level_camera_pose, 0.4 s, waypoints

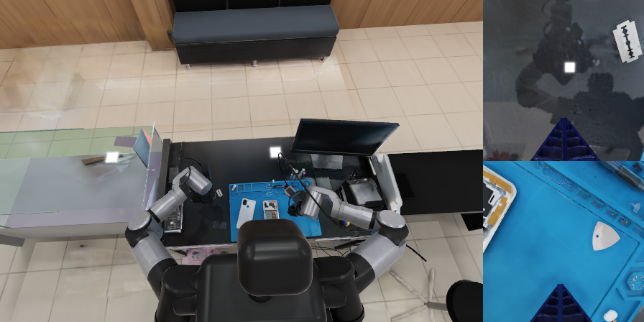R 262 1178 318, -8 97 22, 81 -7 58, 1. L -198 1174 347, -1 100 0, 100 1 7, 1. Camera 1225, -1 89 45, 100 1 0
R566794329492597522581493558001 L450794337499600500600501507001

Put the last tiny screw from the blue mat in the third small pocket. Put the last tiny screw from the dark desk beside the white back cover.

R567795340491588546596495529000 L479792325500600500600500505000
